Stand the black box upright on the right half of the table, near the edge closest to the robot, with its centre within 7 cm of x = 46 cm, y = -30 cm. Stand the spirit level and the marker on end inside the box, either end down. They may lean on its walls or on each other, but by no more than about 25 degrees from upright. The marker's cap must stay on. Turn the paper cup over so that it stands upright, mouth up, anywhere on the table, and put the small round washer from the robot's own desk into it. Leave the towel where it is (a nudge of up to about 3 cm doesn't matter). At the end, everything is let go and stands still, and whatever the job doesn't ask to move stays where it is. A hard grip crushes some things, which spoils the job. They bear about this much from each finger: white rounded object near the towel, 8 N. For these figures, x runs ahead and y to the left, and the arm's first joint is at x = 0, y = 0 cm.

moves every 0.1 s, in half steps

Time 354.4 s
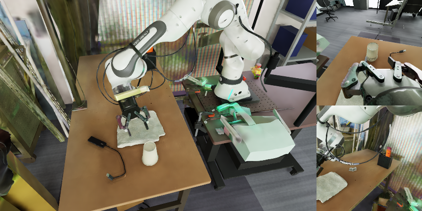C543 R479665378537562430411500454076e553562458

R519504481493500496485
R536508461486500491485
R551516445480498490486
R560526437478498489500
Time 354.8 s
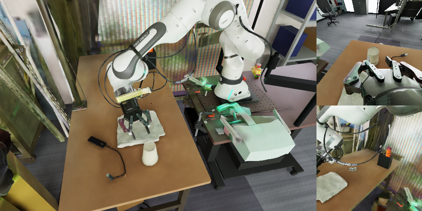C543 R482664374538557427411501454061e553562457

R558530437480498491500
R552528443483498495500
R536520461488498498500
R525520468492498499500
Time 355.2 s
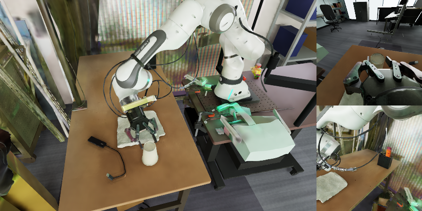C543 R491668364542548423412502453061e552565455

R517522472
R513520479
R507528483
R502532488
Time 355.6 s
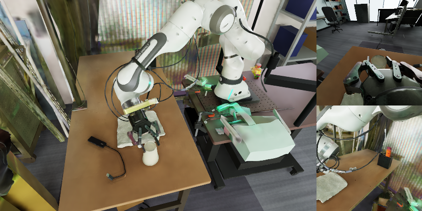C543 R493669361543546423412503453061e551566454

R499534491498502506500
R497530491498502506500
R496528492498502506500
R496528492
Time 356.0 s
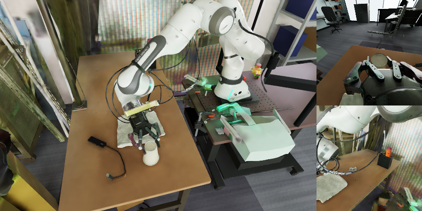C543 R493672361543546422412503453061e551567453

R496530492
R494528492
R494524492
R494518492
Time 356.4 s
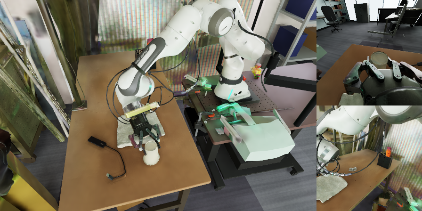C543 R494674361543546422412503453061e550568453

R492514491
R492512491
R494510492
R495508496
